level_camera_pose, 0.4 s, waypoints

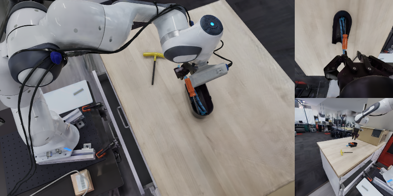R 164 839 515, -4 99 12, -92 1 -38, 46. Camera 1014, 0 90 44, 100 0 0
R541710379496599512408501462046

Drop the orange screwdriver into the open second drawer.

R555710372495599512409500459048
